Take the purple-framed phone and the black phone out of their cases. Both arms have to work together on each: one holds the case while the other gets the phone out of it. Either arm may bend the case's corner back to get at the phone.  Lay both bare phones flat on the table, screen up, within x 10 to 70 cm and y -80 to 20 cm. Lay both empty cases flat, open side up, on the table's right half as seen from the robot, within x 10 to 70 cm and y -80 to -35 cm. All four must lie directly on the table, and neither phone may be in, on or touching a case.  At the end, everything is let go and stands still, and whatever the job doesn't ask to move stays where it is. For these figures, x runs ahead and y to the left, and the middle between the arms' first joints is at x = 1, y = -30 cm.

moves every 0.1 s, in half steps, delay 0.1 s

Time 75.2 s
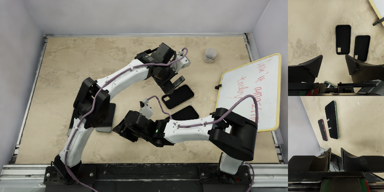C561 R472724335443568546566571478034 L525718388549584525549497413087

R503510492 L502504502
R501506496 L502504502
R498504498 L502504502
hold
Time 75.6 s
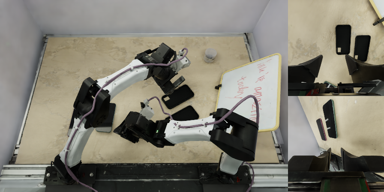C561 R473724334444569546567570476034 L525718388549584525549497413087

hold
L502494502
L502494502
L502494502
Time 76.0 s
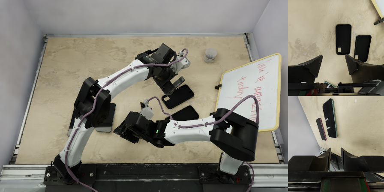C561 R473724333444569545567570476034 L525719388548584524549497413087

L502494502
L502494502
L502496502
hold
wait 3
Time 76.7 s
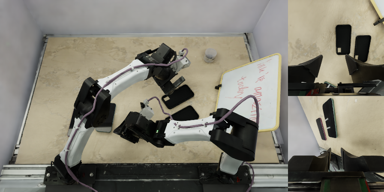C561 R473724333444569545567570476034 L525719388549584525549497413087

hold
hold
hold
